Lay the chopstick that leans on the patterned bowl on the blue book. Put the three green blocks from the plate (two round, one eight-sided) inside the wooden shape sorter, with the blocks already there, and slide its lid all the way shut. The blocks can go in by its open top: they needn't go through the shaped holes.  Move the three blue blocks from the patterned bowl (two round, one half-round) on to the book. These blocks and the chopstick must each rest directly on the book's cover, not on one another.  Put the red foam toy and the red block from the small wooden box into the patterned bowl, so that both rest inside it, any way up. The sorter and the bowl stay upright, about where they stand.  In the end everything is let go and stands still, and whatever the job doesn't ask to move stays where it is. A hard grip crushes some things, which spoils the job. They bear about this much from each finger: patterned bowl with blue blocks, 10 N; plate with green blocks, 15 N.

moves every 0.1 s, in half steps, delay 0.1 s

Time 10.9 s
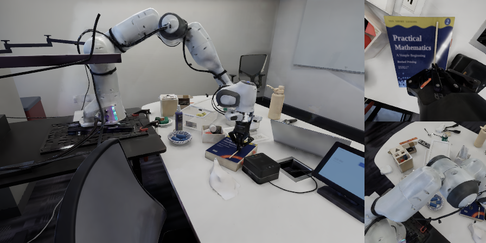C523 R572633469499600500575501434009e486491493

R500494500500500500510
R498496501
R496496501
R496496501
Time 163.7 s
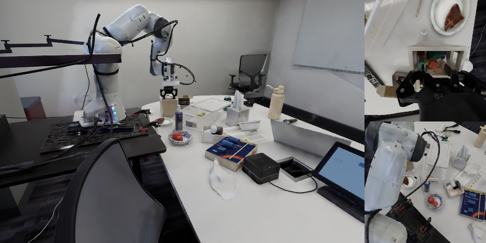C523 R471618635500600501401500484068e457480544

R500496494
R500496494
R498496494
R498496494
R498496494
R498496494
R498496494
R498498494
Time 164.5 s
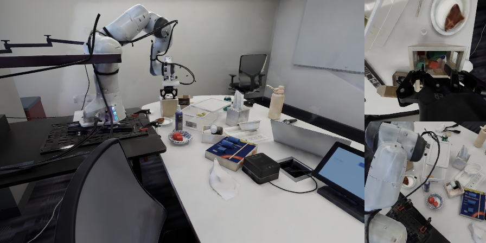C523 R471618635500600501401500484068e457479544

R499498496
hold
hold
hold
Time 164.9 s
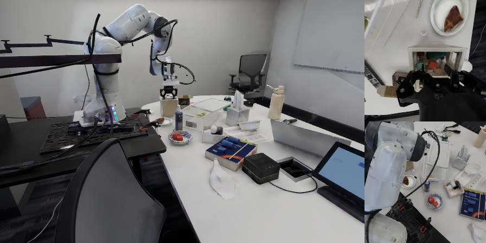C523 R471618634500600500401500484068e457478544

hold
R500484500
R500468500
R500438504
R497414508
R487410528
R481414546500502506500
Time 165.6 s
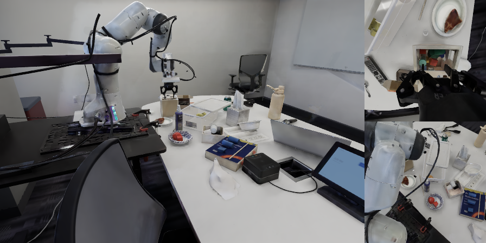C523 R472610636503600500401503483068e455475543

R476448582501502508460
R474480617501502508460
R472510646501502508460
R468534662502502510469
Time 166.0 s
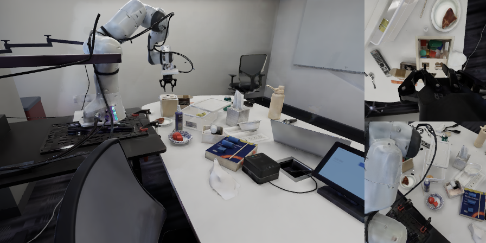C523 R469599645505600499402504483052e451474545

R473550658502502512478
R483556646502504512487
R494554624504502511500
R500550607504502511500
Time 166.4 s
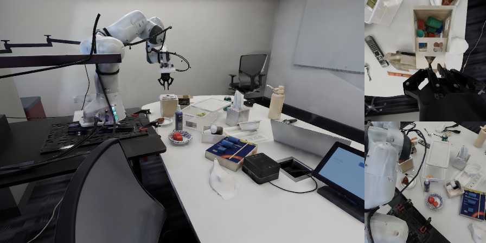C523 R464600665504600498401504484025e445489556

R504544582504500511500
R506538562504500509500
R509534541504500509500
R510532526504500509500e464604514
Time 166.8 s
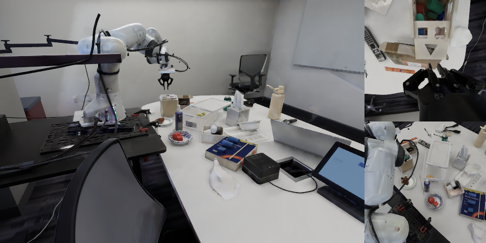C523 R462602675504600498401504484025e438505562

R512530515504500509500
R510526509505498509500e492556501
R507522506505496507500e499540498
R505522502504496509500
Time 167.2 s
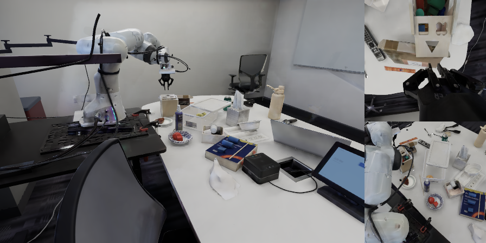C523 R462603678503600498401503485025e433514564

R513518501505498507500
R520510503
R519500504e504510499
R510490509e500504500
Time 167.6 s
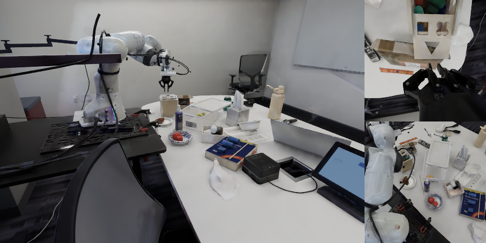C523 R463607677499600498401499484025e434517564

R500488511e494502502
R495494508e491502504
R493500505e489504504
R496502501e489504504
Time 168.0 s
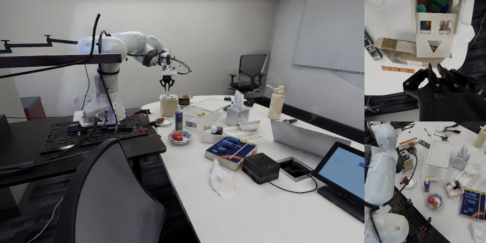C523 R464606678499600501401499483025e435517563

R496502500e489504504
R497502499e491504504
R497502497e491504504
Re493504503
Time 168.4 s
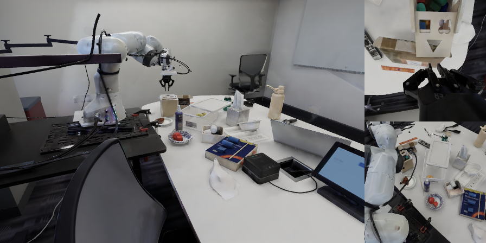C523 R464606678500600501401500484025e435517563

Re493504503
R503498497e493504503
R506496498e493504503
R506496498e493504503
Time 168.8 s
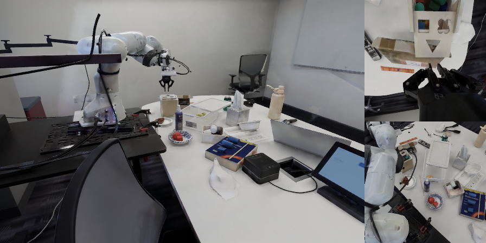C523 R463607678499600501401500484025e435517563

R504496499e493504503
R502494499e493504503
R502494499e493504503
R501496497e493504503
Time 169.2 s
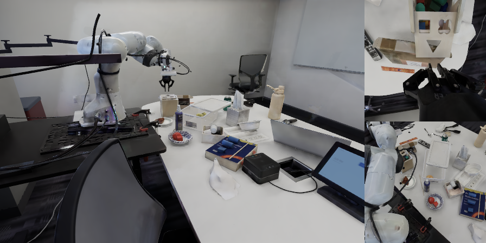C523 R464606678500600501401500484025e435517563

R499498498e493504503
Re491506504
Re491506504
Re491508504
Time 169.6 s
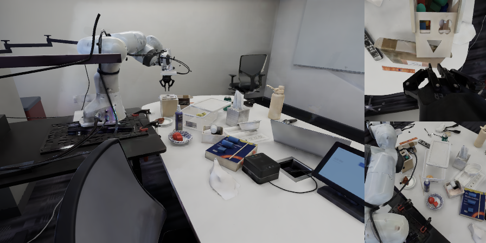C523 R464606678500600501401500484025e435516563

Re491508504
Re491508504
Re491508504
R507498485498500501475e527464492
R514500469498500501475e549434481
R527500442500500500477
R536498420500502500487
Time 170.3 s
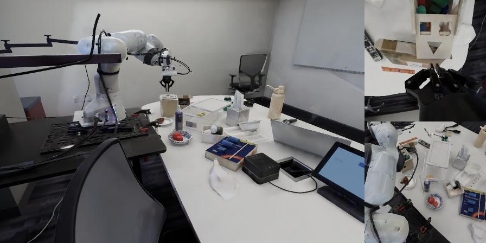C523 R465607677500600500401500484009e438512562

R536496403
R522502389
R508510392494498502500
R505508406
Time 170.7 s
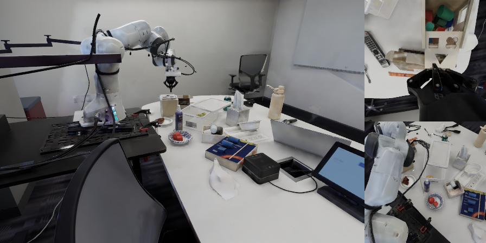C523 R473606666500600501401500484000e450499555

R508502424
R511498438
R508500454
R506504466
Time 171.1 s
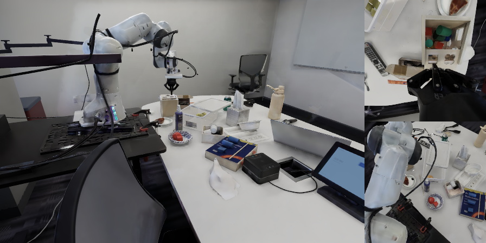C523 R475608653499600499401498483000e456490549

R504506481
R503506492
R505502502
R505498509503504497500
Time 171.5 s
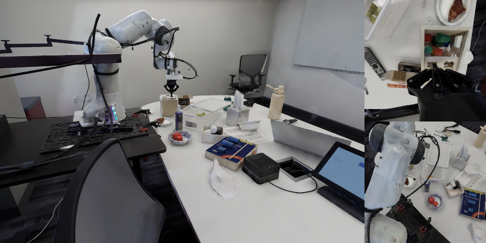C523 R475610648498600498401498483000e458487547

R507494512503504497500
R508494514505502496500
R510494515505502496500
R510494515505502496500
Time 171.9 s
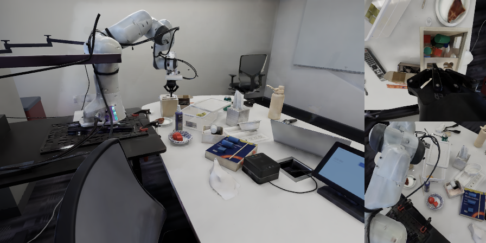C523 R475610648498600498401498483000e458486546

R509496512
R507498508
R505500507
R502500506
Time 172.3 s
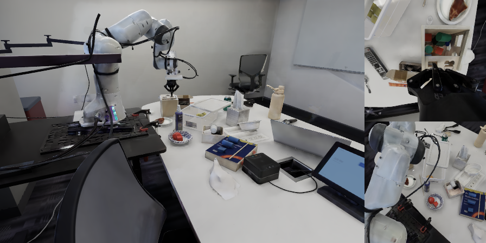C523 R476609649499600500401499484000e458486546

R501500504
hold
hold
hold
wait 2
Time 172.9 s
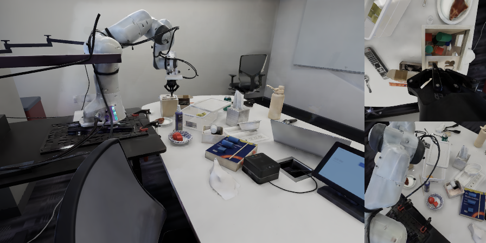C523 R476609649500600500401500484000e457486546

hold
hold
hold
hold
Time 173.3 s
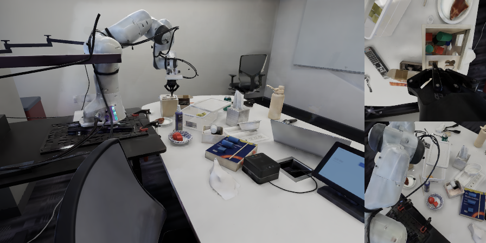C523 R476609649500600501401500484000e457486547

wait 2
R500508500
R500514500
R500516500
R499520498
R501524497
R501524497
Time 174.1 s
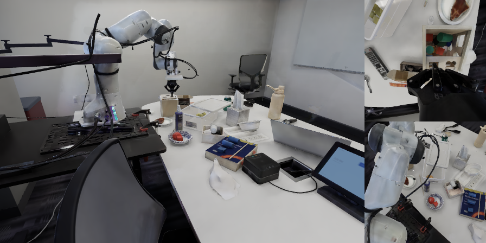C523 R477610649501600500401501484000e457486547

R500522496
R499520492
R499516492
R499514485
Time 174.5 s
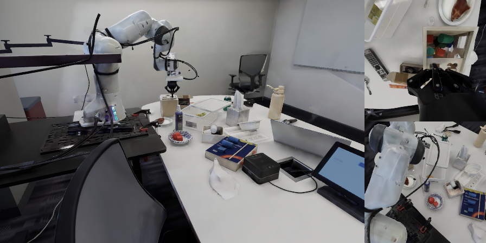C523 R477612648501600499401501484000e457487547

R498514479
R497514475
R497514469
R497512465
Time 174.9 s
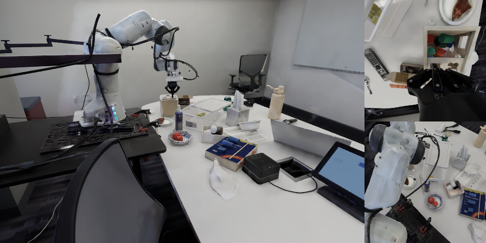C523 R478612648501600500401501484000e458487547

R498506467
R500502466
R500496466
R498494467
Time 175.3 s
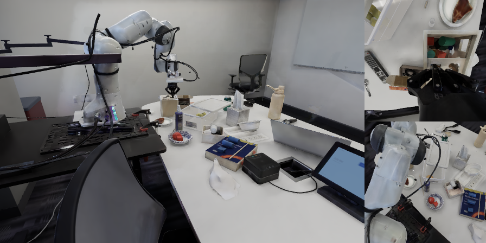C523 R478614645500600500401500484000e459487546

R499494464
R499494464
R499494464
R499494464
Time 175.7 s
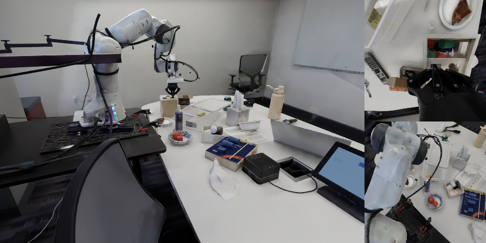C523 R478614643500600500401500484000e459485544

R498494462
R499496464
R499496464
R499496464
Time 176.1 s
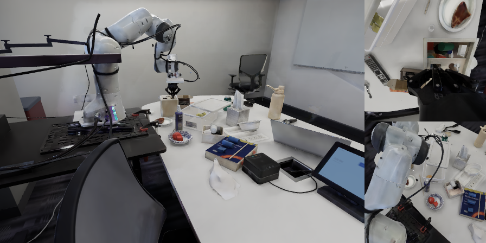C523 R479614640500600500401500484000e460484543

R499496464
R499494464
R499494464
R499494464
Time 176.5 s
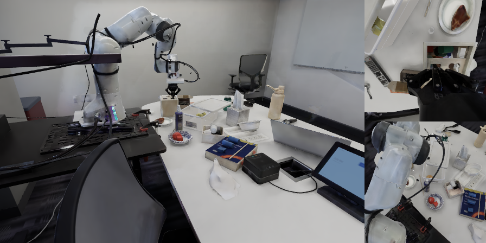C523 R479614638500600500401500484000e461482542

R499494464
R499494464
R498494467
R499494464
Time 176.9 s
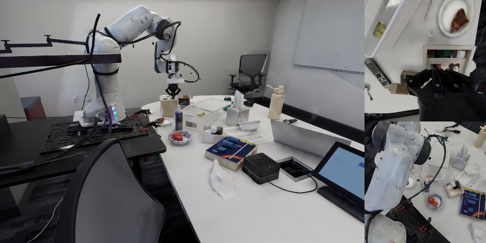C523 R480614635500600500401500484000e461481540

R499494464
R498494467
R499494468
R499494468
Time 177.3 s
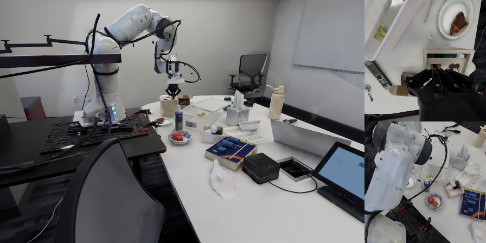C523 R480614633500600500401500484000e462479539

R498494473
R498494477
R497494480
R495494482
